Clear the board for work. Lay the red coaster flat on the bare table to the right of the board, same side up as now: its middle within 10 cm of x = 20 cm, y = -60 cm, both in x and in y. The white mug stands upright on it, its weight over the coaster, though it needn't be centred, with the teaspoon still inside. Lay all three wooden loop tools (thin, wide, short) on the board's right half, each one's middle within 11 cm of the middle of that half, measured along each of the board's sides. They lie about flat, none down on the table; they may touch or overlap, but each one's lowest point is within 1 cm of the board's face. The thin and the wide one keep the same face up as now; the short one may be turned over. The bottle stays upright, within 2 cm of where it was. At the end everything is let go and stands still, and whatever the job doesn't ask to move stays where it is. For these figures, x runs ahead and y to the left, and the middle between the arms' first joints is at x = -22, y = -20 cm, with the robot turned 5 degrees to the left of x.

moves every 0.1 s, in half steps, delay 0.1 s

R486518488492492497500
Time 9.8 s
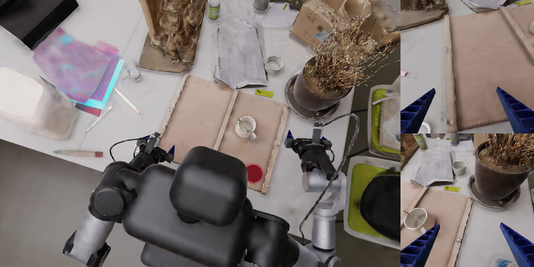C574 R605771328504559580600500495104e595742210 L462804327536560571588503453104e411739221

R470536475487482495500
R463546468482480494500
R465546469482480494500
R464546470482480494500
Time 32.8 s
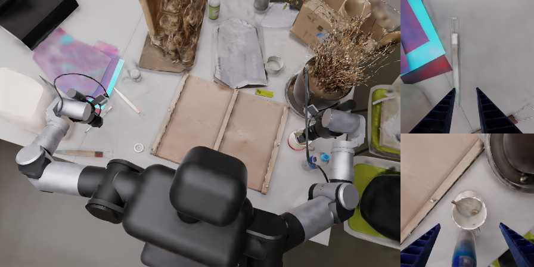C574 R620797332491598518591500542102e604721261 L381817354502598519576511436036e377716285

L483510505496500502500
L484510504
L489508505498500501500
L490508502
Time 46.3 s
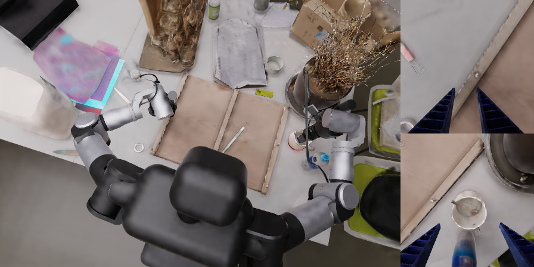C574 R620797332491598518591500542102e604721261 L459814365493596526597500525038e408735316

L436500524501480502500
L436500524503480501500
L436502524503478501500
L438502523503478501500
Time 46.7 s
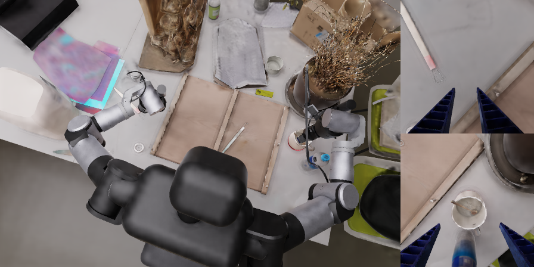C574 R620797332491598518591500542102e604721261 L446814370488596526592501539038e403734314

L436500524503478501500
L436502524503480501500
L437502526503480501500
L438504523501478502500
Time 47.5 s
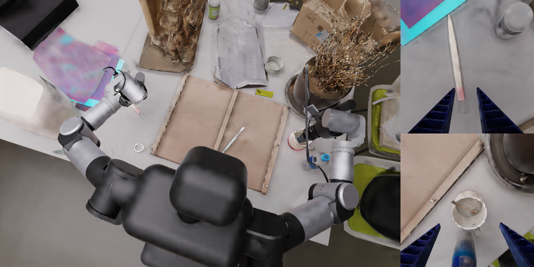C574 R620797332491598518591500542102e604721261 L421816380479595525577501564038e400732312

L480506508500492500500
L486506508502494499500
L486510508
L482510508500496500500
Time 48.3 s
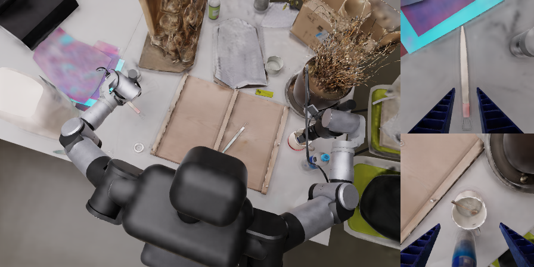C574 R620797332491598518591500542102e604721261 L413819383477594524572500570038e400733312

L491504504
L493504505500496500500
L496504502
hold
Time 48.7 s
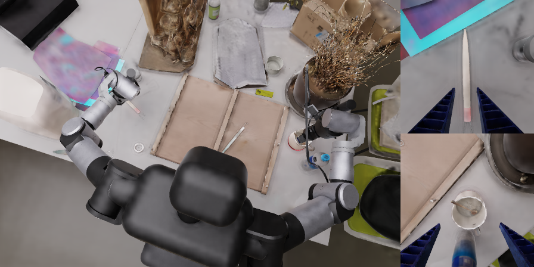C574 R620797332491598518591500542102e604721261 L412820383476594523570501571038e401733312

hold
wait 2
L497524503
L492548508
L494546500
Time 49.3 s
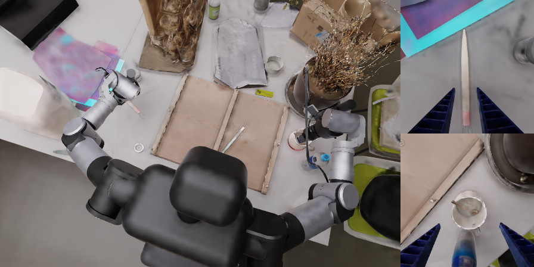C574 R620797332491598518591500542102e604721261 L411825384476594523570500571038e403735312

L496530500
L500518500
L500510500
L500504500500502500462
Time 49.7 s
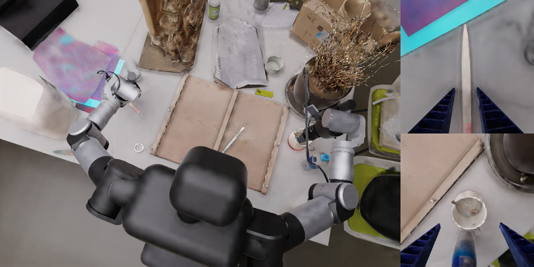C574 R620797332491598518591500542102e604721261 L411829384476594523570500571038e405737313

L501502502500502500462
L500500500500500500477
L500500500500500500487
L500500500500500500487
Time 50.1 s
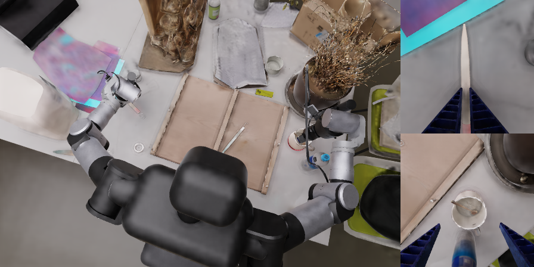C574 R620797332491598518591500542102e604721261 L411830384476594523570500571014e405737313

L500500500500500500487
L502478499
L504456498
L521430493
L536414487
L528446495
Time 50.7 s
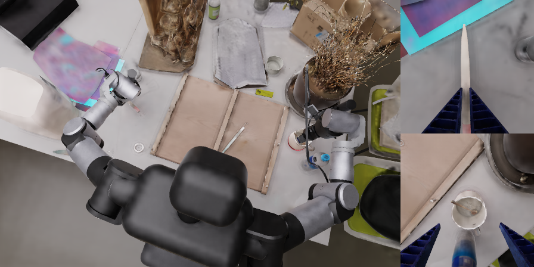C574 R620797332491598518591500542102e604721261 L413819383475594523570501572014e401733312

L509484501
hold
hold
hold
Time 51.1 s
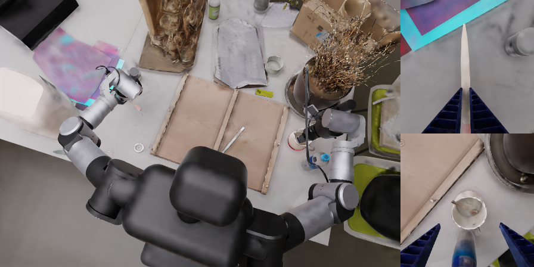C574 R620797332491598518591500542102e604721261 L415815382476594523570500571014e400731312

hold
L526494489500508500490
L551486481500516500490
L562490477502520499490
L560496477502520499490
L560500473500520500490
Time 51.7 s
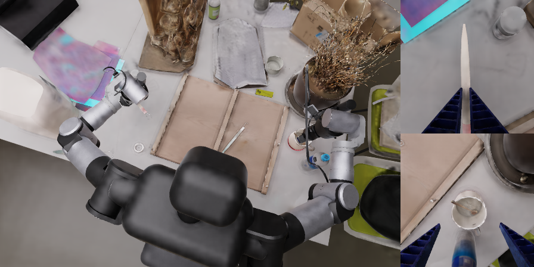C574 R620797332491598518591500542102e604721261 L426813378480594527579500562014e400732312

L564500476500520500490
L565500475499520498490
L565500475499520498490
L564500476500520500490
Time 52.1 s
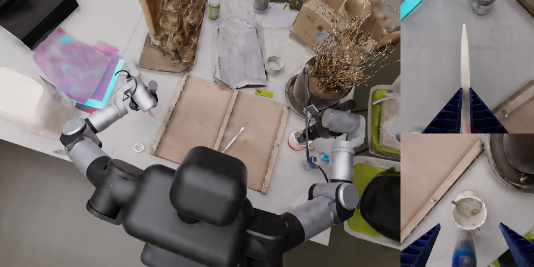C574 R620797332491598518591500542102e604721261 L438813373483594528586499552014e401734312

L564500478500520500490
L564498478502520499490e522524500
L564498476502520499490e523524499
L565500473499520498490
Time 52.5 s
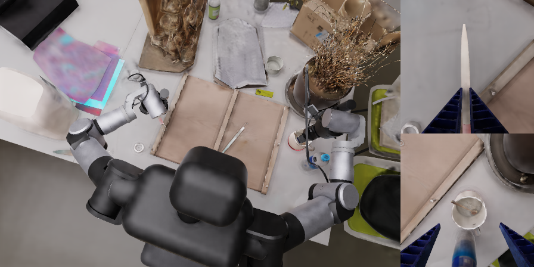C574 R620797332491598518591500542102e604721261 L451813368488594531592499539014e405737312

L564500476499520498490
L564500478499520498490
L564500476500520500490
L564498476502520499490
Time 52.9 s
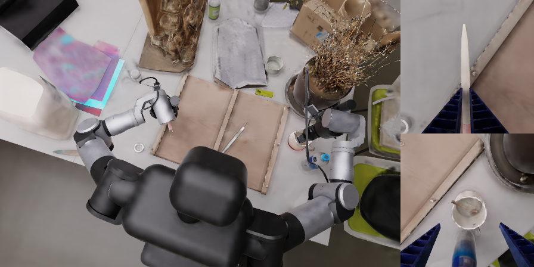C574 R620797332491598518591500542102e604721261 L463813363493595531597499526014e410740314

L565498475502520499490
L564500476500520500490
L565500475499520498490
L564498478502520499490
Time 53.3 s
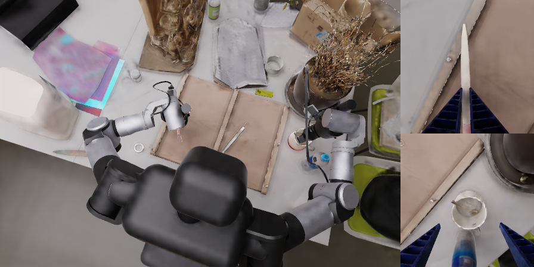C574 R620797332491598518591500542102e604721261 L478813357499595532599498510014e418743315

L564498476502520499490
L564500476499520498490
L562500477500520500490
L562500477502518499490
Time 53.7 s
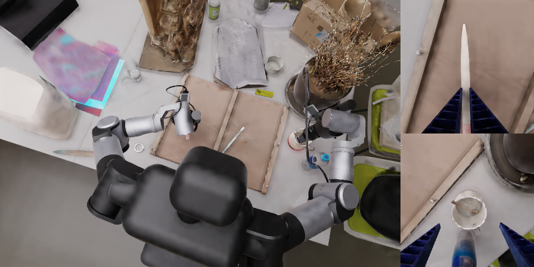C574 R620797332491598518591500542102e604721261 L490813352504595532600497498014e424745317

L562500477502518499490
L562500477500520500490e541496516
L562500477500520500490e543492515
L563500478500520500490
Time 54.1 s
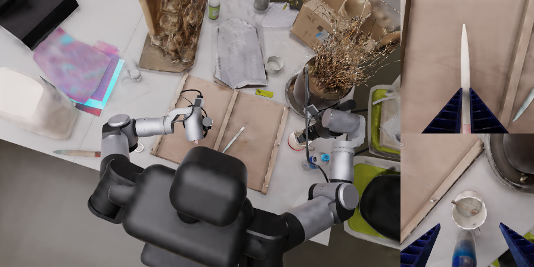C574 R620797332491598518591500542102e604721261 L504813346509594532598497482014e434746319

L562500477500520500490
L562500477502518499490
L564500476501518497490
L562500477500520500490
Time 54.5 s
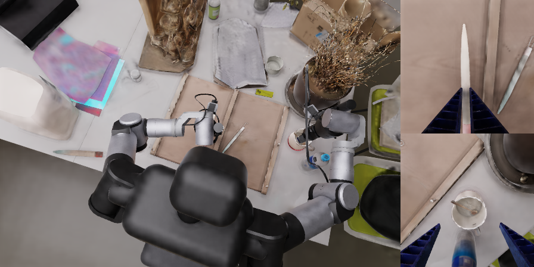C574 R620797332491598518591500542102e604721261 L516813341513594530595496470014e442745319

L562500477500520500490
L562500477500518500490
L562502477500518500490
L562504477501518497490
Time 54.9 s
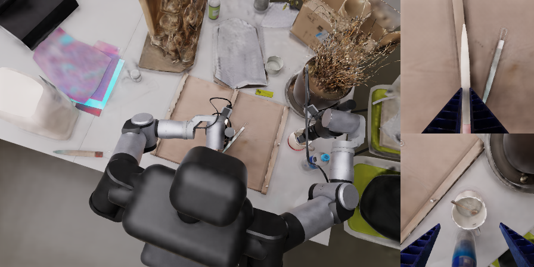C574 R620797332491598518591500542102e604721261 L529813336518594528590496457014e452745319

L559506476500518500490
L558514478500520500490
L560520477502520499490
L548536480500518500490
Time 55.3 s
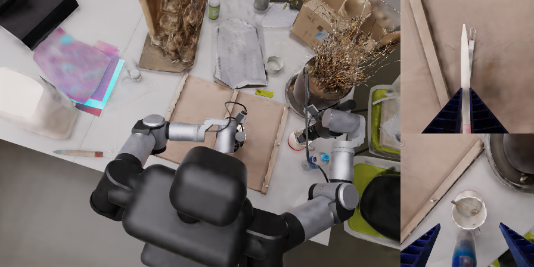C574 R620797332491598518591500542102e604721261 L541815331523594525583495444014e462744317

L543544484500518500490
L527550491501510502490e530494490
L522548491e530494490
L509536501
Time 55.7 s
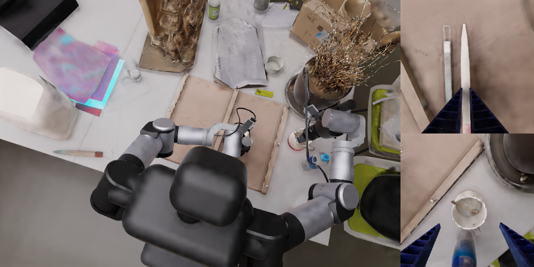C574 R620797332491598518591500542102e604721261 L550823327525594522577494436014e469744314

L503528501
L501514502500500500516
L499506498500500500516
L500500500502500499512
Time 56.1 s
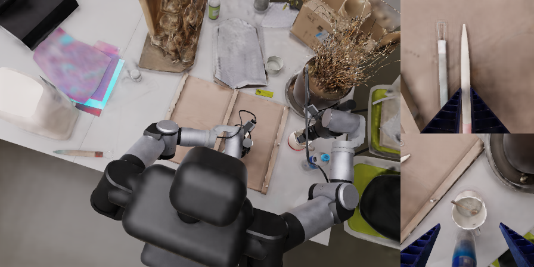C574 R620797332491598518591500542102e604721261 L550828327525594522577495437022e471744312

hold
hold
hold
hold
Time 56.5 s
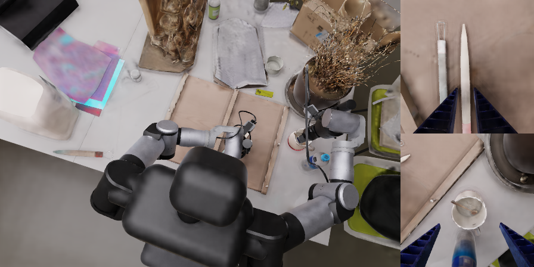C574 R620797332491598518591500542102e604721261 L551828327525594523577495437028e471744313

L498484501
L498466501
L490444498e483476533
L479432496e472472542
L487458499
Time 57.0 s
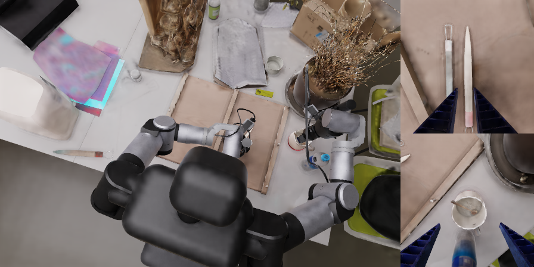C574 R620797332491598518591500542102e604721261 L547818328524594523578496437028e468742316

L500486496
hold
hold
hold
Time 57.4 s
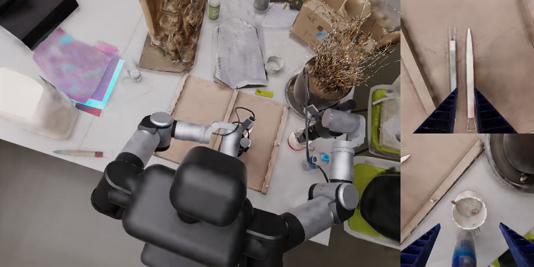C574 R620797332491598518591500542102e604721261 L547817327525594523577495436028e465740319

L475492497498490501523
L449486497498482501523
L438488497500480500512
L439492493500480500500
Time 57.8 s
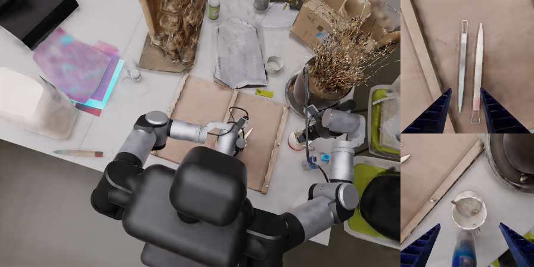C574 R620797332491598518591500542102e604721261 L539815327522594525583495444050e461741320

L439496493500480500500
L437498494500480500500
L437498494500480500500
L437498494499480498500
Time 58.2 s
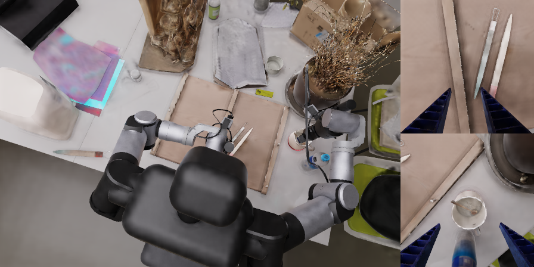C574 R620797332491598518591500542102e604721261 L524815326517594529592496460051e449744320

L438498496499480498500
L435500494500478500500
L437500494500478500500
L437500494498480501500
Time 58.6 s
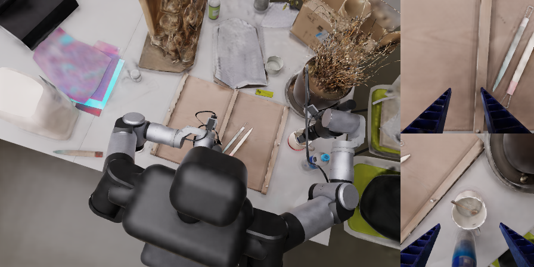C574 R620797332491598518591500542102e604721261 L512815326513594531596496474051e440745320

L438498496500480500500
L438498497500478500500
L437498494498478501500e455488501
L436498496500480500500e453482502
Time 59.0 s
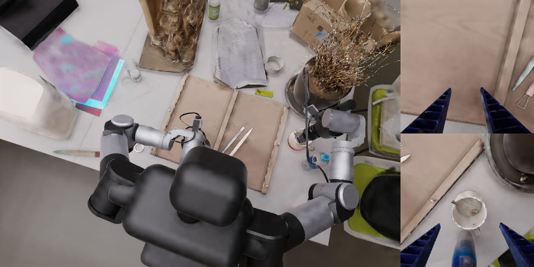C574 R620797332491598518591500542102e604721261 L498815325507595532599496490051e430746318

L435500494500482500500
L437500494500480500500
L438498496500478500500
L436500496500478500500
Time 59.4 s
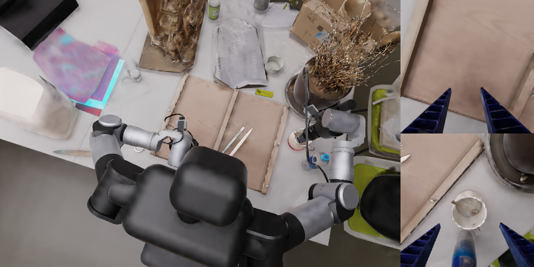C574 R620797332491598518591500542102e604721261 L484815324501595532600497506051e419743317

L436500496500478500500e452476494
L436500496500478500500e455472495
L437500494498480501500
L436500492498480501500
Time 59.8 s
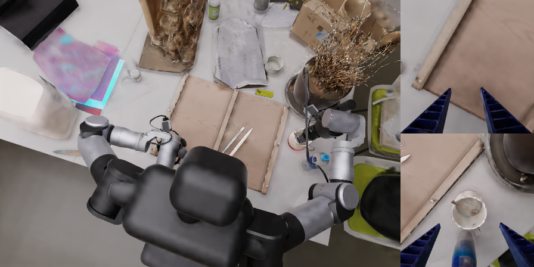C574 R620797332491598518591500542102e604721261 L470815324495595532597497523051e409738314

L437498494500480500500
L438500496500480500500
L438500496500478500500
L436498496500478500500
